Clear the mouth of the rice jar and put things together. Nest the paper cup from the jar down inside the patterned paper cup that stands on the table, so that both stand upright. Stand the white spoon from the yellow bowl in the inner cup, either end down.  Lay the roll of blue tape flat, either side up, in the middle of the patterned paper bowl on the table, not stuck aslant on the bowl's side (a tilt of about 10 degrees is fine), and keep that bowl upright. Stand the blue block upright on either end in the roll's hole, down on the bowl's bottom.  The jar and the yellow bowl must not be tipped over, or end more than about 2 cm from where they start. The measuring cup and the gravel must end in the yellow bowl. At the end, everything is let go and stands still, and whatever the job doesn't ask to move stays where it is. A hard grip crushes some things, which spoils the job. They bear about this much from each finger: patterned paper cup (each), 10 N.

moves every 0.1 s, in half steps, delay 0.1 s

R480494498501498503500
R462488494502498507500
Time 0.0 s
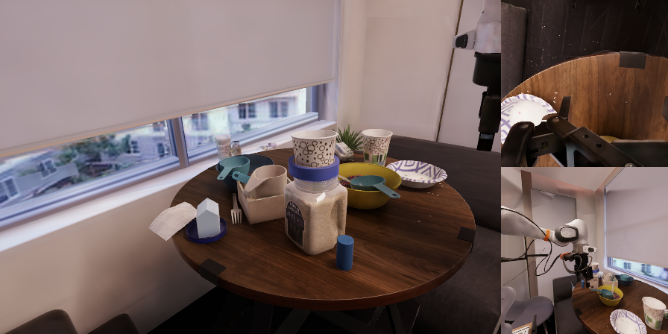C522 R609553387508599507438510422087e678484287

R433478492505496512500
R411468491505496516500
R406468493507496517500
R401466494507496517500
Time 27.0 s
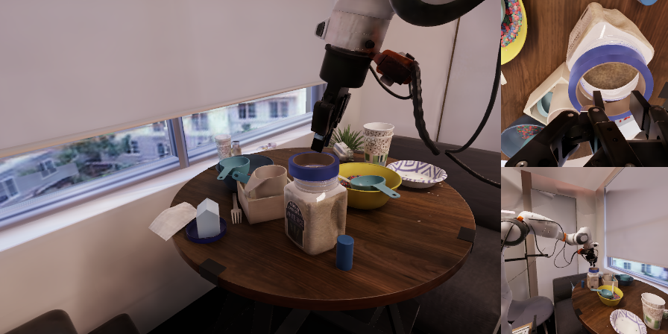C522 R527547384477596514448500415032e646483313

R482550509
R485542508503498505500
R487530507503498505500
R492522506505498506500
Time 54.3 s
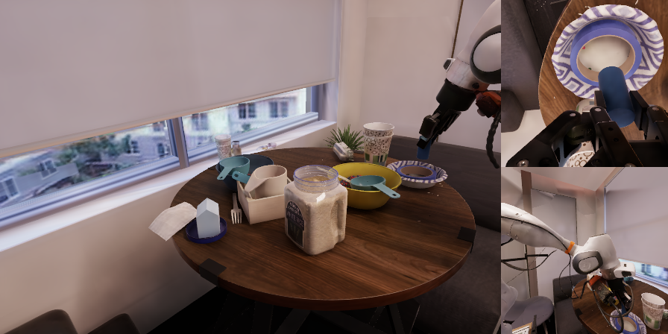C522 R610569438479592532417500445029e665481310

R499504504
hold
hold
hold
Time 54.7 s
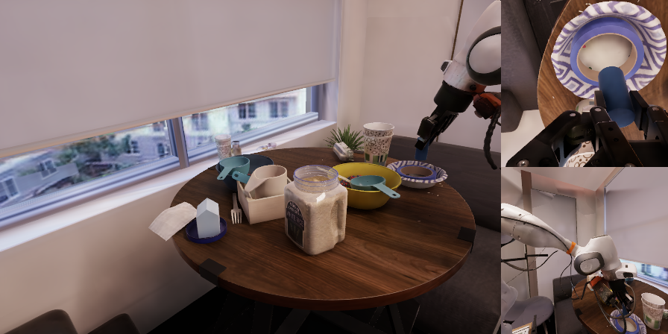C522 R610570439479592532417500444029e664481311

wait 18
R497518503
R493536508
R492554512
R491562516
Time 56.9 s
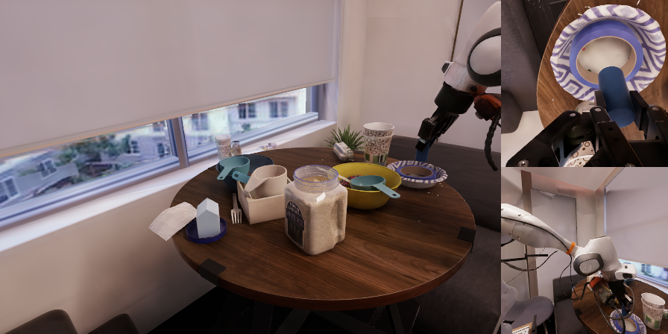C522 R610571438479593531417499444029e664481311

R490564518
R492556518
R493546517
R493538517
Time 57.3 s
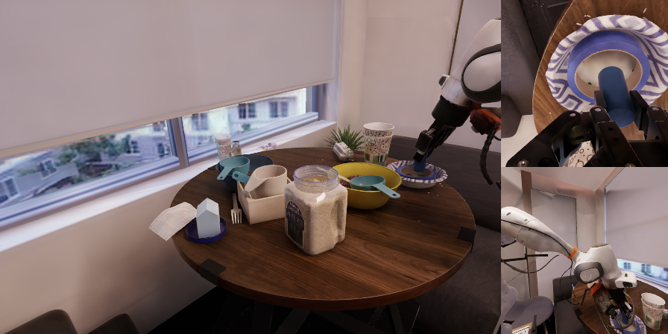C522 R610579439479593531417499445029e662482314

R493528515
R491526514
R492526512
R492526512
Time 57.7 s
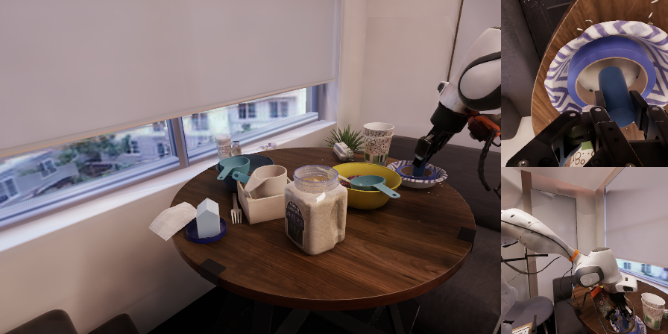C522 R610583439479593531417499445029e661482315

R492524512
R492522512
R491518514
R491514514
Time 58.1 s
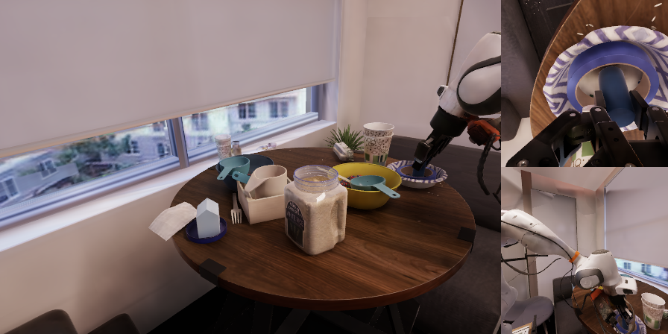C522 R610585439479593531417499445029e661482316

R491510514
R492510512
R492508512
R492508512
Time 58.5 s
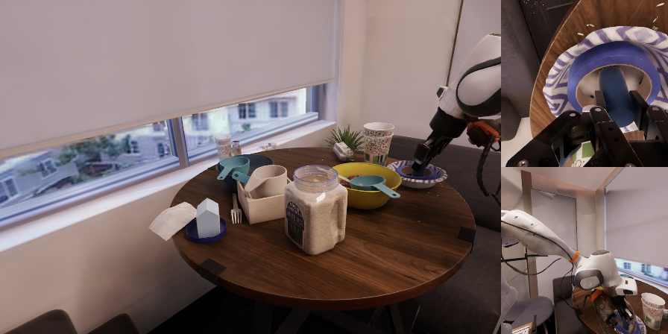C522 R610586439479593531417499445029e660482317

R493506508501500498524
R493502508498500499524
R496498507498500499524
R499496504498502499516
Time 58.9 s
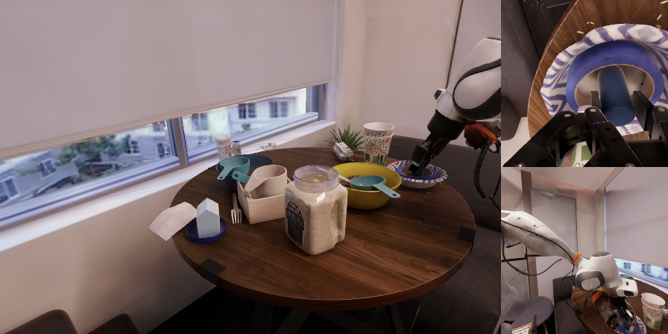C522 R609587440479593531417500444041e659482318

R500498500498502499508
R501500496
R502500494
R502500494
R502500494
R502500494
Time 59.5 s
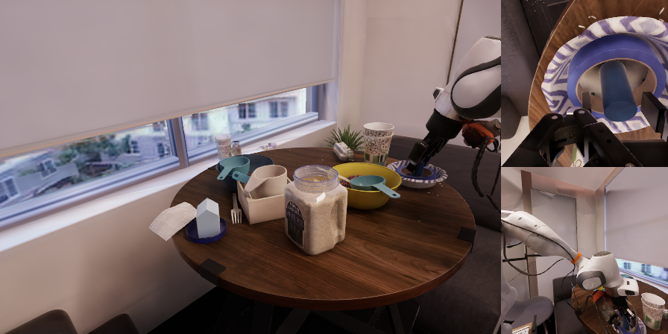C522 R609587441479593532417500444053e659483319

hold
hold
hold
hold
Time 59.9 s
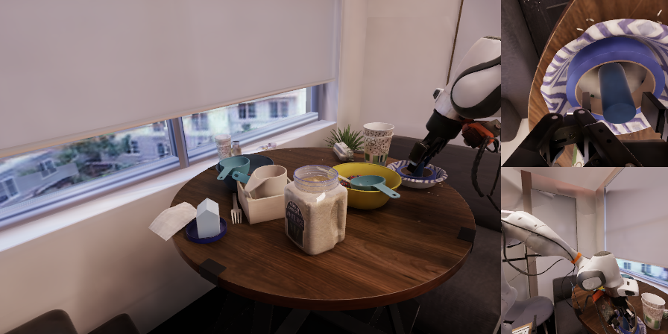C522 R609587441479593531416499445053e659483319

hold
hold
R502478494
R504458493
R498430487500496500500
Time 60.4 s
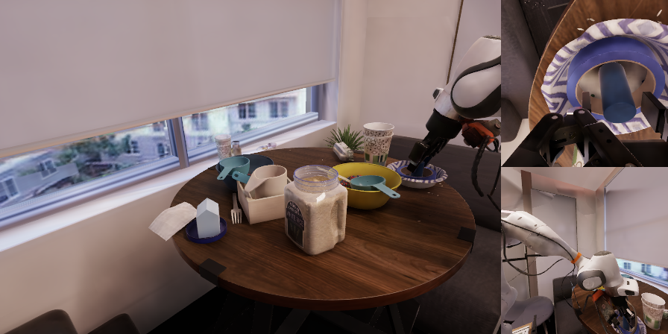C522 R609586441480593531416500445053e659482318

R491410481501492498500
R465414478497484495500
R440426477496478492500
R424442480494474492500
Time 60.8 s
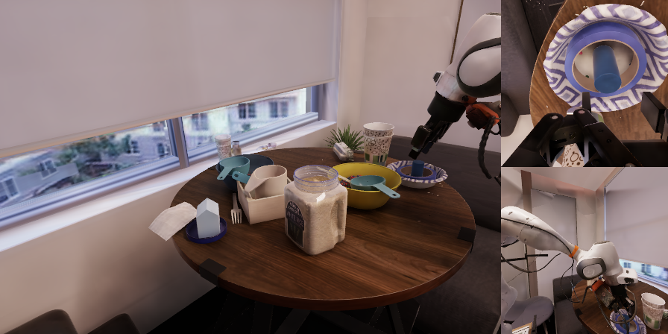C522 R607575439480594529419501441053e662482314

R414456485493470489500
R411464489493466487500
R413472498493466487500
R407480502493464487500
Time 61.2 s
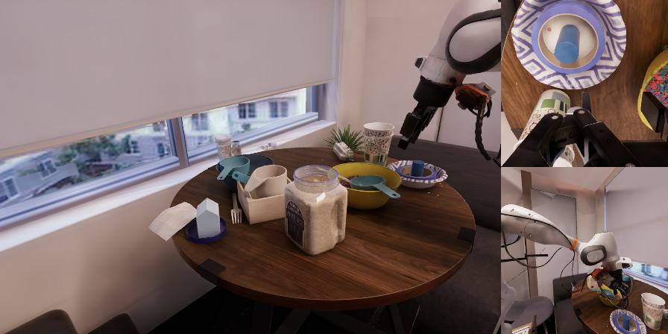C522 R595566434481595523427502431053e660482314

R405486503493464487500
R404490505493464487500
R400496504493464487500
R396500503493464487500
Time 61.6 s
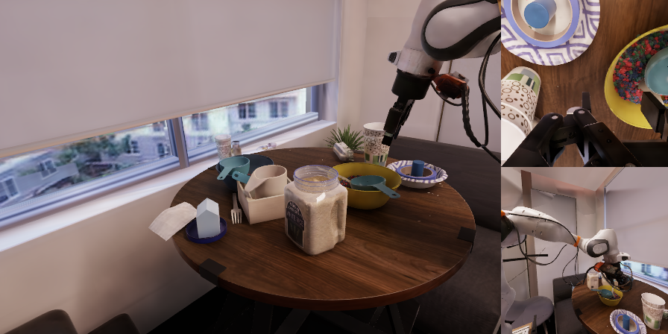C522 R580562432484597516440503420053e653483319

R396502503493464487500
R396504505493464487479
R396504505492464487479
R397504507493464489481
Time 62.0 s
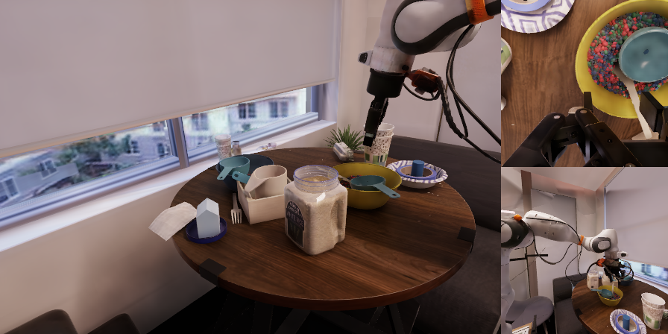C522 R568561429487599511452503412046e647486325

R395504507493464489491
R401506508493466489500
R410506507495468490500
R421508511494472492500
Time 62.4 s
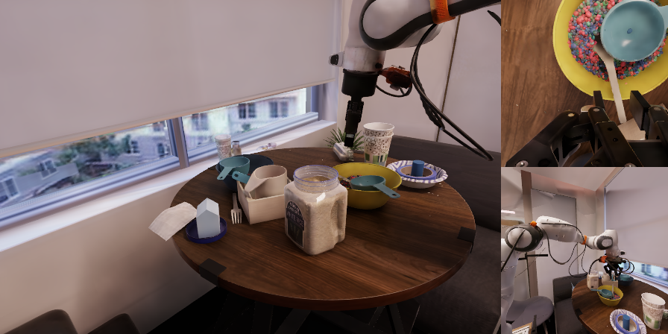C522 R555560427492600506465502406031e638490331

R441508513497478495500
R452508512497482497500
R458508512497484497500
R462508509497484497500
